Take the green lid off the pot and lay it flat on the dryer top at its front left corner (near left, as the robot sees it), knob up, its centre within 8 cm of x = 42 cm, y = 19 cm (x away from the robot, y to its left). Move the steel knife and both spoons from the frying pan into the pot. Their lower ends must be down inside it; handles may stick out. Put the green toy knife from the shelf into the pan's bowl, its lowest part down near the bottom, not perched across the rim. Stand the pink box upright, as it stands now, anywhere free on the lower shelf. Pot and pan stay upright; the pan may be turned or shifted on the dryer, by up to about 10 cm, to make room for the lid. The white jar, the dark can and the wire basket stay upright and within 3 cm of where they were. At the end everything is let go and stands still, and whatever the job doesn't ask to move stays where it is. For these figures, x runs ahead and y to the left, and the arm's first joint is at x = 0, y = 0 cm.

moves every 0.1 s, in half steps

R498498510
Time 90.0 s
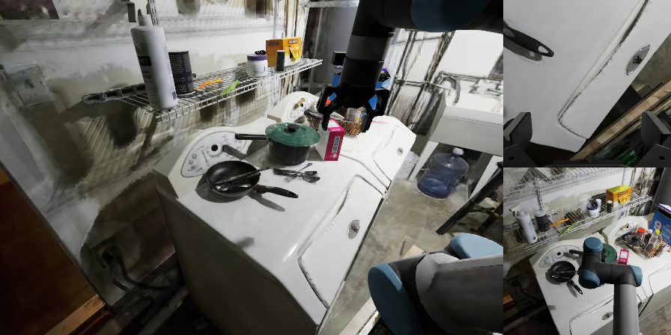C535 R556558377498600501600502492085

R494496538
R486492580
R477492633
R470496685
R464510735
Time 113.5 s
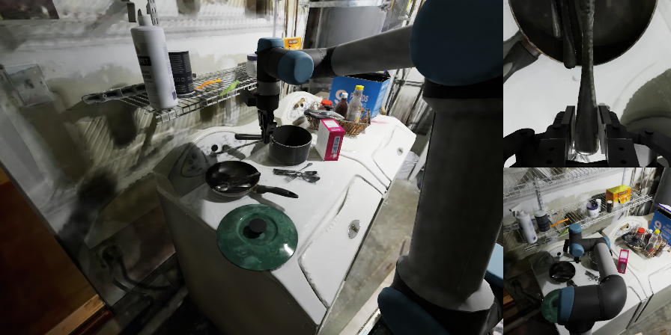C535 R513591430500600500473500596018

R722452630503548469490
R709456620502544471490
R783438638503558463490
R719454598502544473490
R755444595499550468490
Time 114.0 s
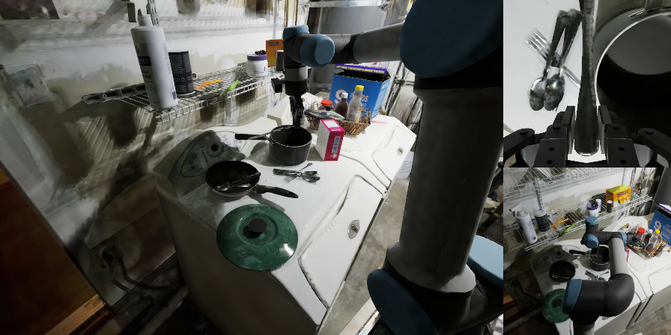C535 R545583447515599500497500600018

R692460564498536476490
R675464552498534478490
R620478533499522485490
R578488521499514491490
R545496511500508496490
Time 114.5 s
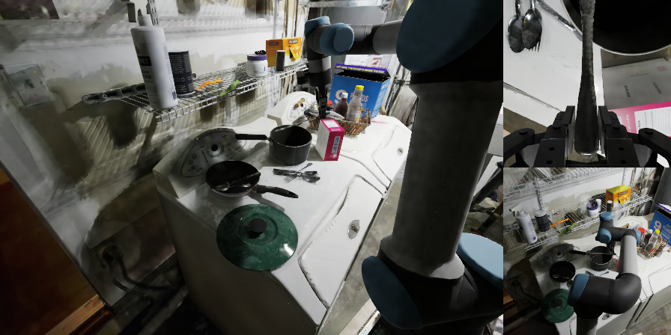C535 R568577455525597497512500599018

R523502507
R512504502
R507504503
R504504501
R502504501
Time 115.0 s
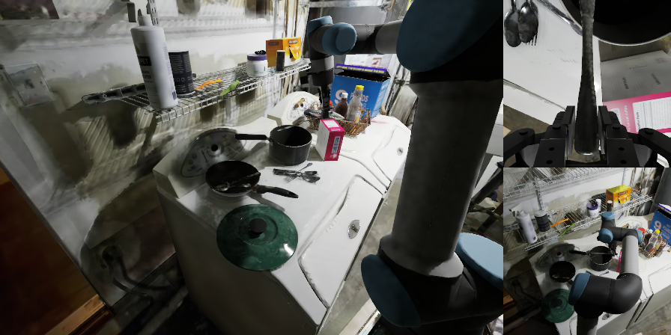C535 R571577455525597497513500599018

hold
hold
hold
R489552513497500490490
R468650533495500473490
R458698537495500464490
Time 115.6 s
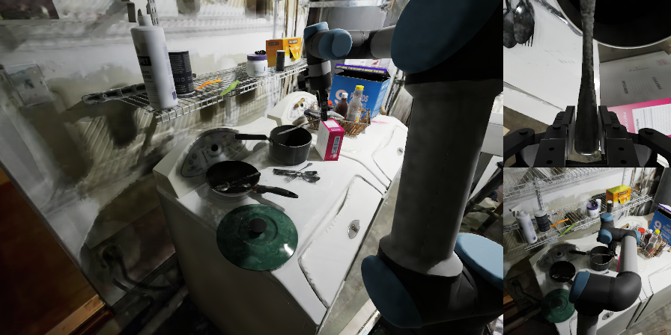C535 R570584457529596496514500599018

R462676533496500466490
R471628519498500476490
R482576508499500487490
R490538503498498493490
R494520500
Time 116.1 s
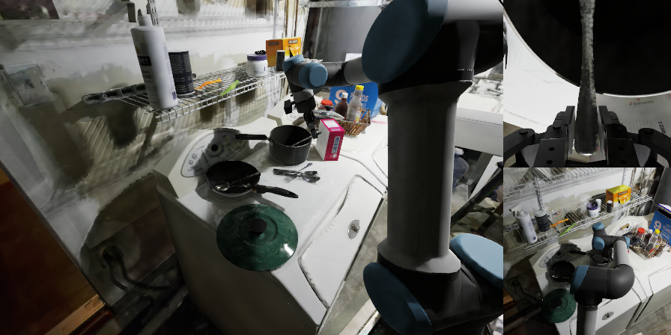C535 R566602460540591494514500599018

R496510499
R496506499
hold
hold
hold
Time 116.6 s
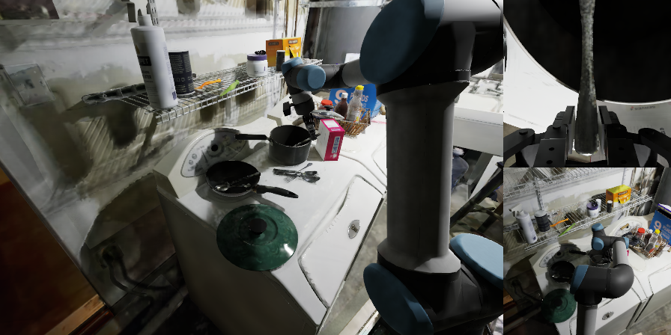C535 R565603460541591494513501599018

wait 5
R503496499
R503496499
R503496499502502501516
R502498501502502501516
R500498500502502501516
R500498500500500500516
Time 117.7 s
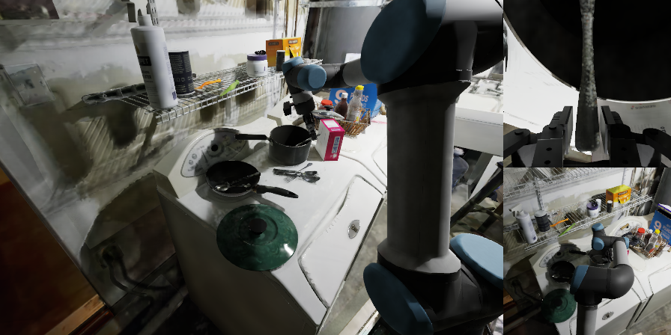C535 R566603460541591494514500599028

R500500500500500500511
hold
hold
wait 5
R496490500502500511500
R493478502504500523500
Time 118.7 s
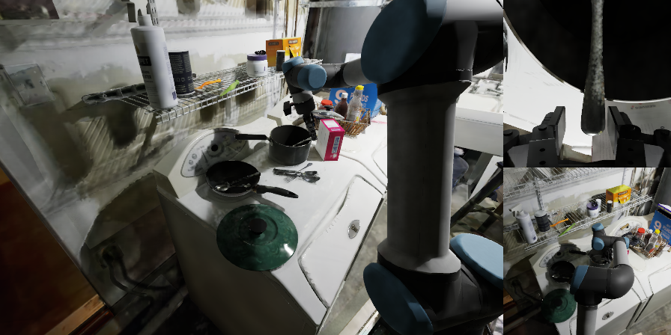C535 R565603460540592494514500599034

R493476502503500525500
R490466503505500532500
R489462502505500536500
R490466503505500532500
R489462502505500536500
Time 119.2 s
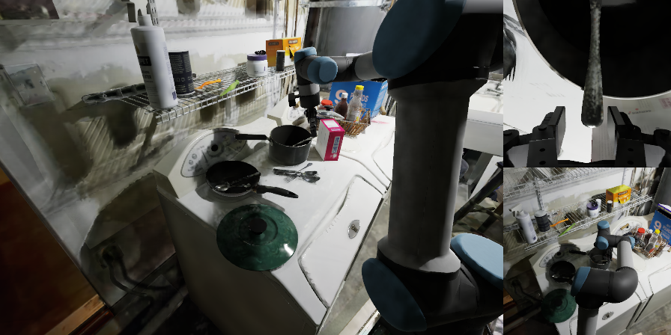C535 R564598460524597496514500599034

R489460502505500538500
R491466501505500532500
R493474502503500525500
R496484500503500514500
R497490501503500508500
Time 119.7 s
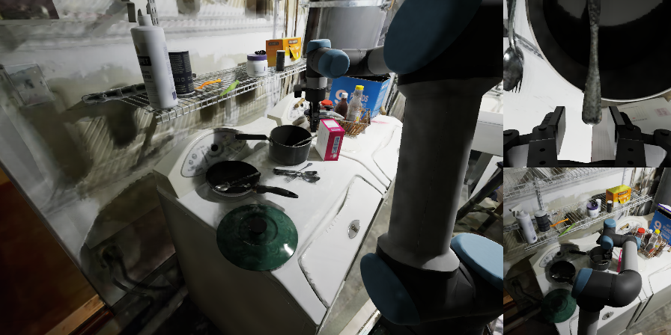C535 R563594461510599498513501599034

R498494499
hold
hold
hold
hold
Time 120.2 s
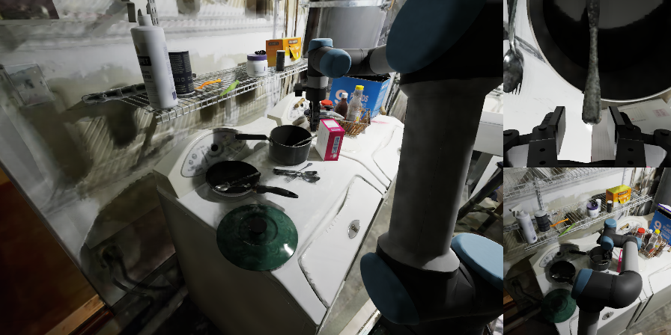C535 R563593460509600499513500599034

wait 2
R468512490499494502500
R386536457499480504500
R280568403499458508500
R294564406500462506500
R228590349498446510500
R291572375497458507500
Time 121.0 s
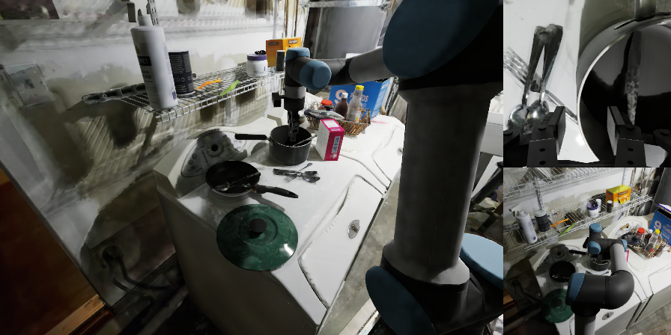C535 R537600449505600501497499600034

R254586325496448509500
R315568361497460507500
R305574332497456507500
R338564346498460506500
R381550380498470506500
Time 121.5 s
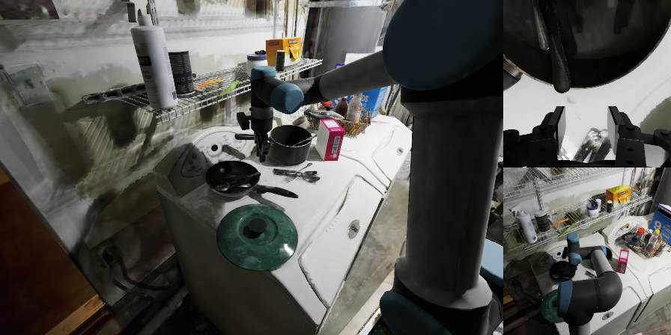C535 R507610426501600501474500597034

R422536417499480504500
R458522452497488501500
R480514475
R490510488
R494508493
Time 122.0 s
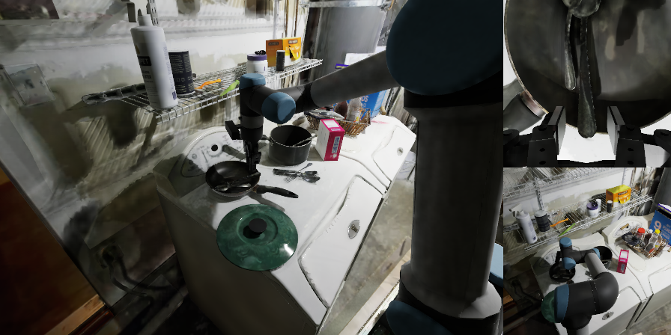C535 R500613419500600500468500595034

R497508497
R498506499
hold
hold
hold
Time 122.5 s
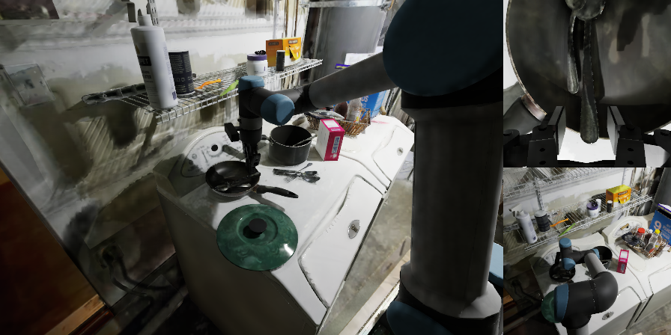C535 R499614418500600499467501595034

R501496503
R501496503
R501496503
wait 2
R499520502
R499560502502498501500
R500582500502496501500
R501576498
R501558496
R501536496
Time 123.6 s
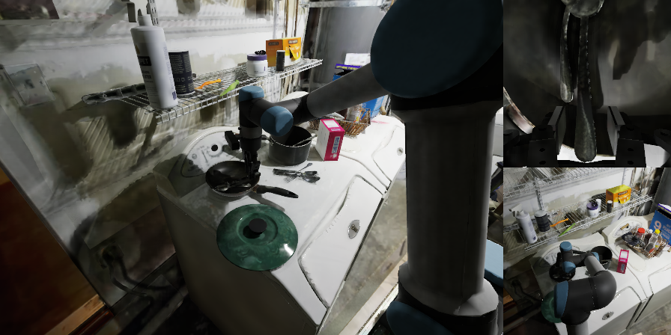C535 R499622419500600501466499594034

R501522496
R501512496
R501504498
hold
R500496500
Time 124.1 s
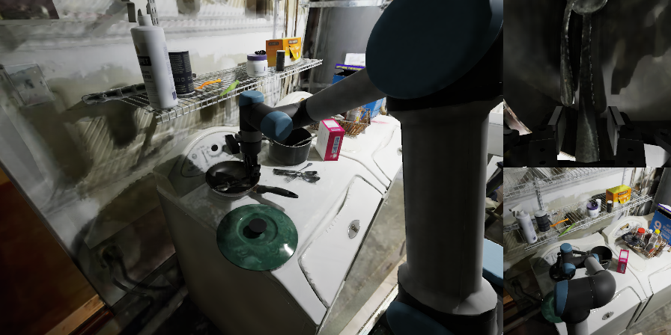C535 R499625418500600500466500594034

R498494499
R498494499
R498494499
R499494502
R499494502
R499494502
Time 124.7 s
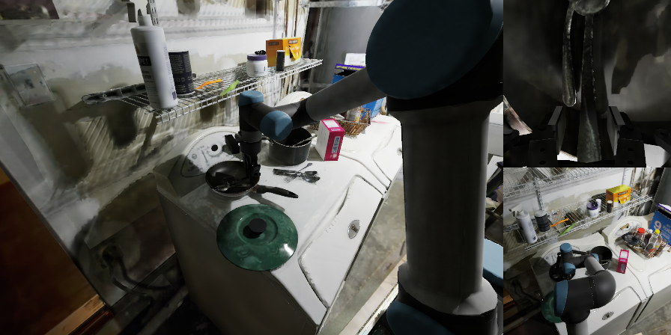C535 R499625418500600500466500594034

R499496502
hold
hold
hold
hold
R500500500500500500466
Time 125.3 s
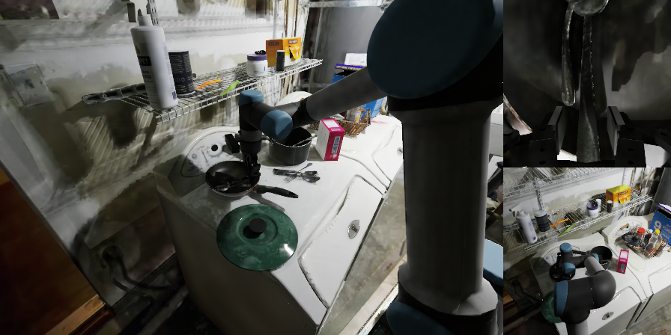C535 R499624418500600500466500594034

R500500500500500500466
R500500500500500500466
hold
R500500500500500500478
R500502500498500499484
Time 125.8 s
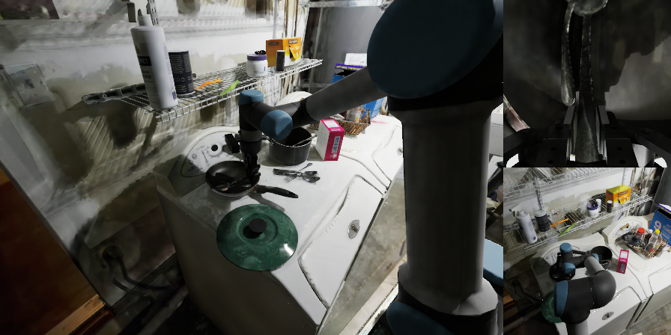C535 R499624418500600500466500594015

R500502500498500499484
R500502500498500499484
hold
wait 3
R498496510
R495490519
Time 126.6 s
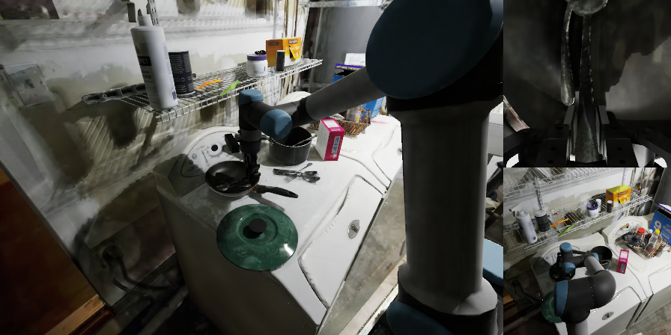C535 R499624419500600499466501594015

R493486525
R491484524
R491482524
R493478519
R494476515
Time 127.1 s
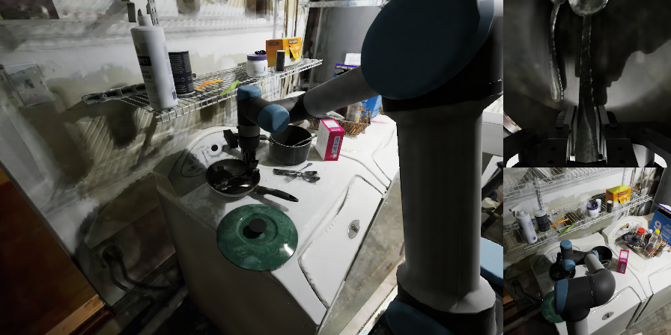C535 R498622422500600499466501594015

R496468509
R498462506
R499454504
R499448502
R499446502
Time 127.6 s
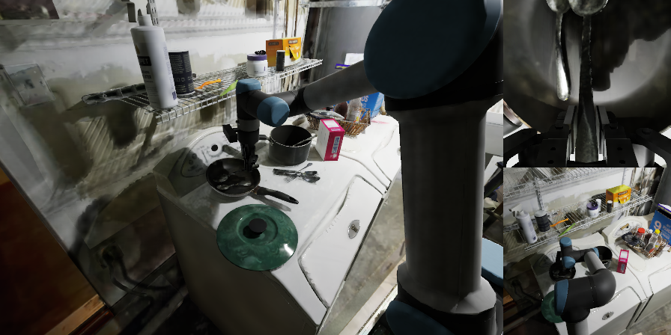C535 R497617423501600499466501594015

R499456502
R499468502
R500478500
R500486500
R500490500
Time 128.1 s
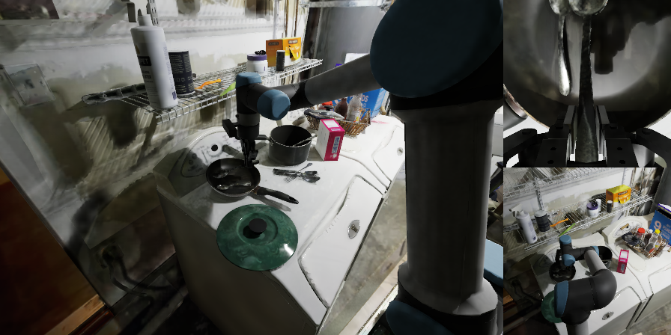C535 R497613423500600499466501594015

R500494500
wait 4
R500504500
R500504500
R502504501
R502504501
R503504499
R521484523500506500490
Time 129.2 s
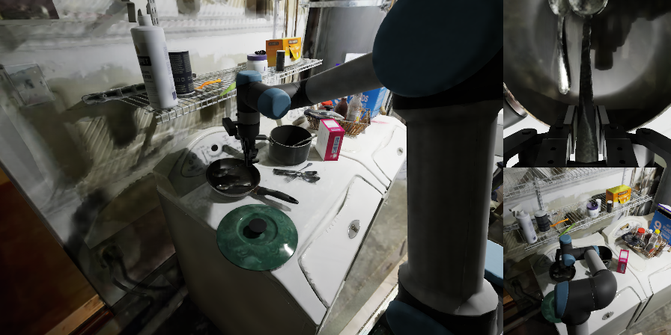C535 R497612423500600500466500594015

R577432585500522500490
R661358656500544500490
R650364645500540500490
R624386613502532501490
R680344628502544501490
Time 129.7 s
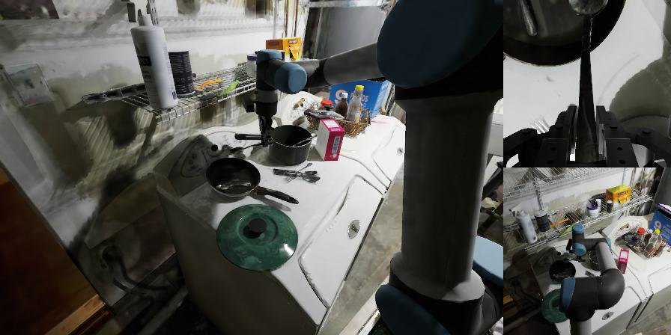C535 R514598440500600499481501598015

R643376595502534501490
R715324616502550501490
R674358588502540501490
R708334583500546500490
R657374555500534500490
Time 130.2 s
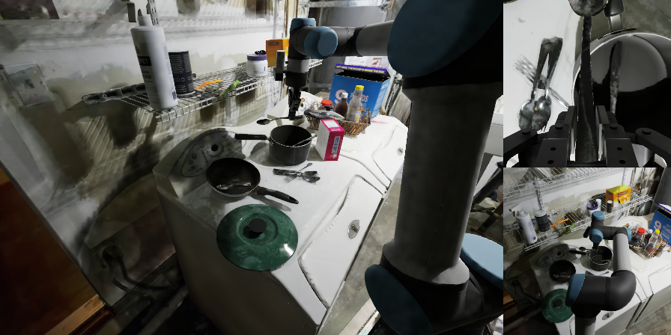C535 R541577455500600499502501600015

R643386541500530500490
R596420524502520501490
R561444513502514501490
R534464506502508501490
R516478502
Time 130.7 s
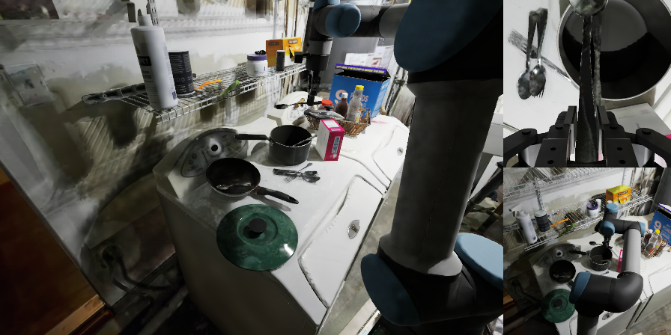C535 R556567459500600499513501599015

R506484500
R502488501
R500490500
R500494500
hold
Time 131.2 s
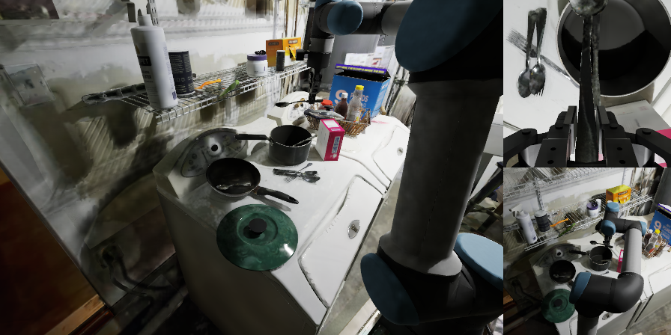C535 R556565459500600500514500599015

hold
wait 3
R499530513498500493490
R498600538494500476490
R493690568491502456490
R488770587489500438490
